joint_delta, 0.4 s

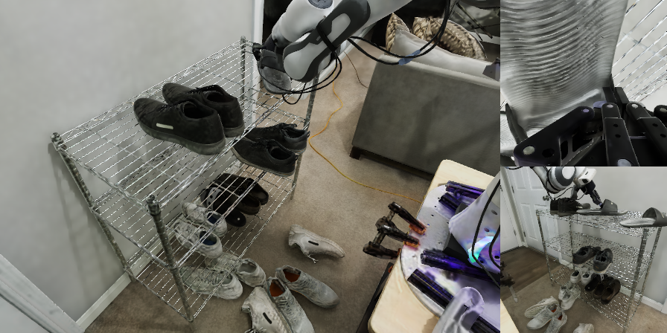R joints 19 31 -29 -113 2 181 52, 757 -117 220, 61 -26 -75, 68 65 34, 6. Camera 205 672 659, 43 -58 -69, -79 -62 2

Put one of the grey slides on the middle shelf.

R505239534276497400433494
